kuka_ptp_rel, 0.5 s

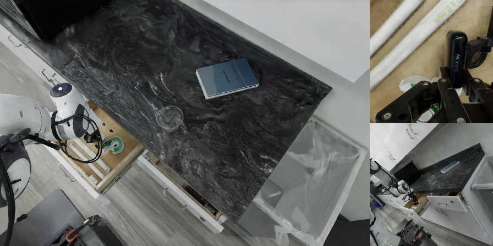R joints 27 37 11 -119 -17 153 91, 440 352 -117, -1 -3 -100, 65 76 -4, 23. Camera 397 -214 843, 33 31 -89, 69 -73 0

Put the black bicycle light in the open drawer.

PTP_REL {A1 -0.37, A2 0.02, A3 0.31, A4 -0.04, A5 -0.32, A6 -0.03, A7 0.21}
GRIP(47.1)
